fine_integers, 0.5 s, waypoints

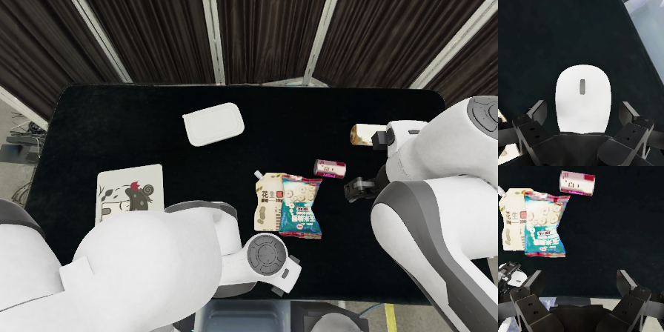R 326 -271 270, 0 0 -100, 5 -100 0, 85. L 191 -41 17, 0 0 -100, -87 48 0, 85. Camera 159 -7 853, 36 1 -93, 5 -100 1
32564,-27064,26986,-31388,-748,34,8490,19090,-4085,1679,15932,-27035,-4,8495

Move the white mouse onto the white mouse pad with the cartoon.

32566,-27063,26981,-31393,-752,37,8500,19089,-4073,1685,15898,-27064,5,3174
